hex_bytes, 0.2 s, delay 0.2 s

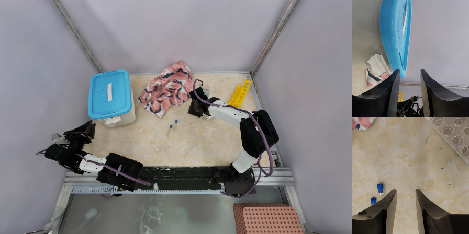R 73 773 458, -14 83 54, 93 30 -22, 25. L -446 644 323, -5 7 100, 1 -100 7, 28. Camera 859, -3 87 48, 100 3 0

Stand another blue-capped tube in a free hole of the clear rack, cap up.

79168C833718616926B8C800800800800800800AD8
